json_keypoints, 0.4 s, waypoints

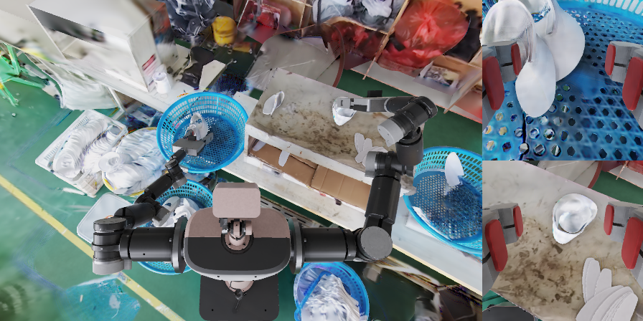R 545 -462 197, 67 0 -74, 0 -100 0, 106. L 744 230 -333, 79 -21 -58, -23 -97 4, 106. Camera -165 -9 1028, 47 0 -88, 0 -100 0
{"right": {"points": [464.8, -462.3, 286.1, 545.3, -399.4, 196.9, 545.6, -525.4, 197.5]}, "left": {"points": [650.0, 255.6, -263.7, 729.8, 168.9, -330.6, 759.1, 291.3, -335.7]}}

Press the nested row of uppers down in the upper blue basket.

{"right": {"points": [464.9, -462.3, 285.9, 545.3, -399.7, 196.7, 545.6, -525.2, 197.3]}, "left": {"points": [645.3, 252.7, -263.8, 724.2, 165.5, -331.0, 754.5, 287.4, -336.0]}}
